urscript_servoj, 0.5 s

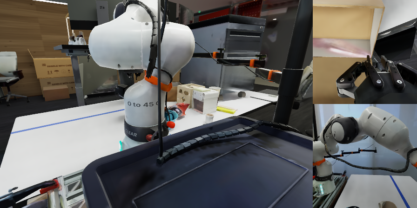R joints -32 55 10 -70 -24 160 19, 813 -374 175, 51 -28 -81, 48 88 0, 38. Camera -372 213 376, 79 -54 -31, -56 -83 0
servoj([-0.5577, 0.9657, 0.1734, -1.2192, -0.4157, 2.7997, 0.3371])
rq_move(147)

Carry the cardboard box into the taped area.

servoj([-0.5277, 1.0720, 0.1376, -1.1380, -0.4188, 2.8285, 0.3668])
rq_move(148)
